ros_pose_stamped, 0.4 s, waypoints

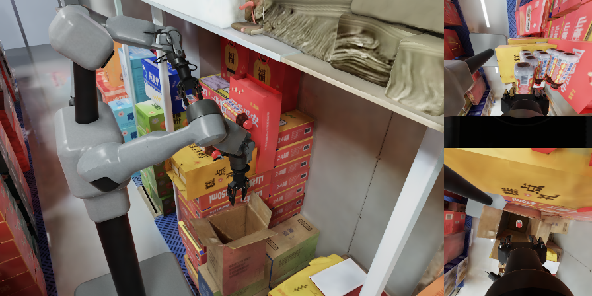R 492 -160 477, 0 0 -100, 96 29 0, 62. L 421 99 818, 14 -43 -89, 99 8 12, 56. Camera -7 -1054 1428, 36 75 -55, 90 -43 0
right_pose: {position: {x: 0.4915, y: -0.1599, z: 0.4771}, orientation: {x: -0.594, y: -0.804, z: -0.002, w: 0.000}}
right_gripper: {position: 0.0620}
left_pose: {position: {x: 0.4207, y: 0.0990, z: 0.8180}, orientation: {x: 0.668, y: 0.707, z: -0.111, w: 0.204}}
left_gripper: {position: 0.0563}

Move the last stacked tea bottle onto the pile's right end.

right_pose: {position: {x: 0.4917, y: -0.1598, z: 0.4771}, orientation: {x: -0.594, y: -0.804, z: -0.002, w: 0.000}}
right_gripper: {position: 0.0619}
left_pose: {position: {x: 0.5097, y: 0.1081, z: 0.8035}, orientation: {x: 0.677, y: 0.702, z: -0.048, w: 0.215}}
left_gripper: {position: 0.0380}
